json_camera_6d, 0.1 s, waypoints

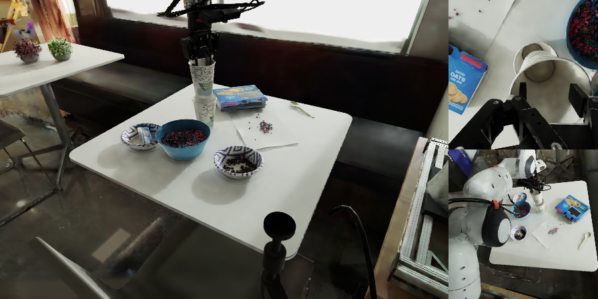R -72 -275 907, 1 82 57, -71 41 -58, 55. Camera 525, 0 -82 -57
{"arm": {"position": [-0.072, -0.275, 0.907], "rotation": [0.704, 0.398, -0.588, -0.710, 0.406, -0.575], "gripper": 0.055}}

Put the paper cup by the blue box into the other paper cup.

{"arm": {"position": [-0.074, -0.242, 0.938], "rotation": [0.695, 0.405, -0.594, -0.719, 0.399, -0.569], "gripper": 0.055}}
